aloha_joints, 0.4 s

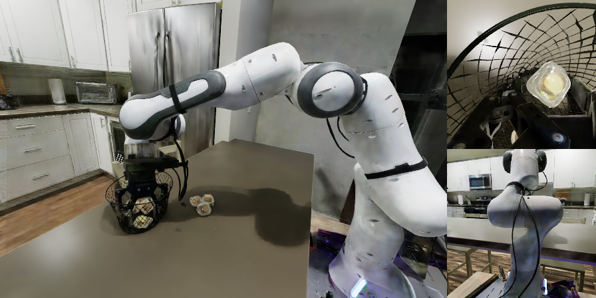R joints 17 32 -1 -87 22 107 35, 599 266 23, -27 28 -92, 47 87 13, 63. Camera 223 559 408, 40 -85 -34, -89 -44 7
[0.298, 0.561, -0.013, -1.520, 0.384, 1.862, 0.609, 0.71]

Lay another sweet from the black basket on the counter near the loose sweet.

[0.298, 0.560, -0.014, -1.522, 0.384, 1.863, 0.610, 0.51]
